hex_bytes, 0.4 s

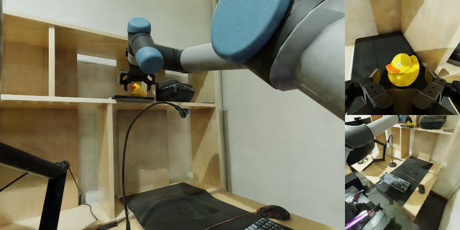R -149 -173 822, -19 56 81, 97 0 23, 85. Camera 367, 0 -6 100, 100 4 0

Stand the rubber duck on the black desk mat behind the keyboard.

80080288A800800800003
